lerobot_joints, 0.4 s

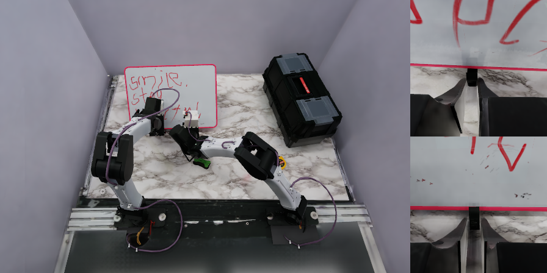R joints 58 132 90 1 48 33, 383 105 35, 89 3 -46, 3 -100 0, 13. L joints -9 100 60 -19 -5 -10, 383 256 36, 51 1 -86, 2 -100 0, 13. Camera -163 42 954, 49 0 -87, -1 -100 0
{"right_j1.pos": 58.4, "right_j2.pos": 131.8, "right_j3.pos": 89.9, "right_j4.pos": 0.5, "right_j5.pos": 48.3, "right_j6.pos": 33.5, "right_grip.pos": 14, "left_j1.pos": -9.2, "left_j2.pos": 100.1, "left_j3.pos": 60.4, "left_j4.pos": -19.3, "left_j5.pos": -5.0, "left_j6.pos": -9.5, "left_grip.pos": 14}

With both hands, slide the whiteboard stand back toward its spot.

{"right_j1.pos": 59.8, "right_j2.pos": 137.6, "right_j3.pos": 100.2, "right_j4.pos": -6.4, "right_j5.pos": 52.3, "right_j6.pos": 36.0, "right_grip.pos": 0, "left_j1.pos": -4.7, "left_j2.pos": 99.0, "left_j3.pos": 58.8, "left_j4.pos": -15.7, "left_j5.pos": -1.4, "left_j6.pos": -2.7, "left_grip.pos": 0}
